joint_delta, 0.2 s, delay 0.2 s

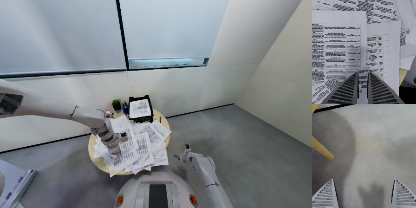R joints -67 1 1 -102 0 -55 0, 425 -227 -89, 49 0 -87, -2 -100 -1, 119. L joints -52 58 144 -116 -71 45 0, 369 281 60, 5 -3 -100, -89 -45 -3, 19. Base. Camera 47 24 756, 82 -2 -58, -1 -100 2

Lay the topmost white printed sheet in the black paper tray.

L516487492510497494509501 B500500500
